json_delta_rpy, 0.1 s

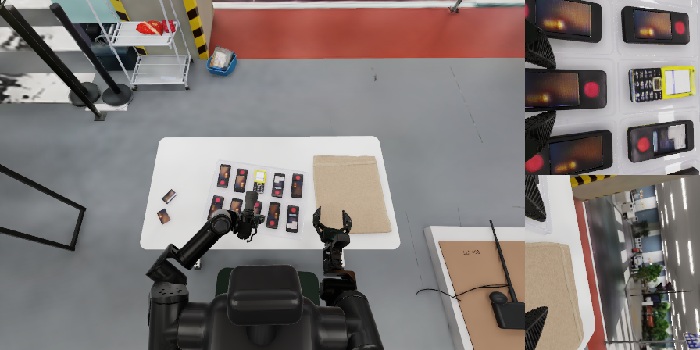R 436 -279 140, 99 -10 -12, -11 -99 -12, 95. L 415 60 29, 42 -8 -90, -16 -99 1, 52. Camera 66 -10 1243, 42 3 -91, 3 -100 -2

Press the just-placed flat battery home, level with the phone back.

{"left": {"position": {"x": -2.4, "y": 0.2, "z": 6.3}, "grip": 0.56}}
